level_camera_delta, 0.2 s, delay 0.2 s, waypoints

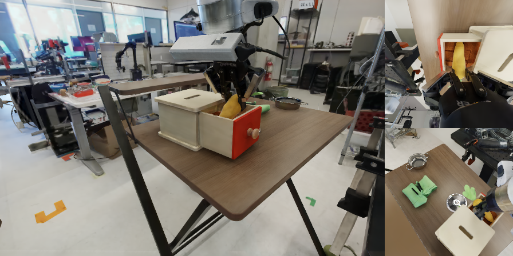R 101 125 438, 22 95 23, -73 0 68, 32. Camera 229, -1 39 92, 100 3 0

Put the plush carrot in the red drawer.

R501499500500500501473
